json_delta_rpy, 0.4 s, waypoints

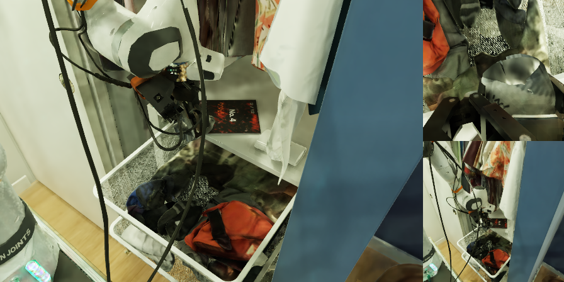R 448 -26 66, 10 0 -100, 26 96 3, 71. Camera -28 -469 653, 56 44 -70, 62 -78 0

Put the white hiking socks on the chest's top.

{"arm": {"position": {"x": 85.9, "y": 59.5, "z": -5.4}, "rotation": {"roll": -2.3, "pitch": -13.2, "yaw": 9.5}, "grip": 0.38}}
